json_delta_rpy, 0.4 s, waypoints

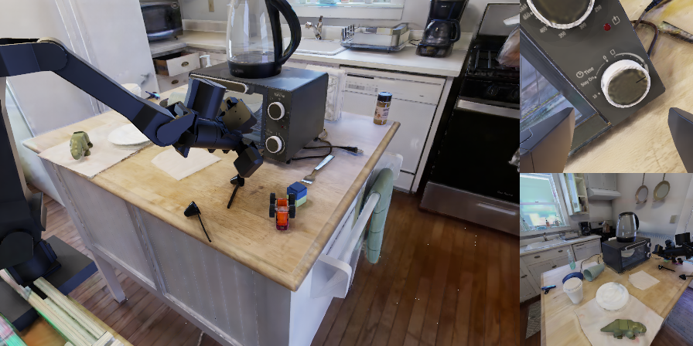R 448 -202 104, 88 -21 -42, -41 -78 -47, 54. Camera -83 -542 419, 71 44 -55, 51 -86 -2

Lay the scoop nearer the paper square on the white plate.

{"arm": {"position": {"x": -26.3, "y": 11.5, "z": 20.6}, "rotation": {"roll": -12.9, "pitch": 4.1, "yaw": 5.7}}}
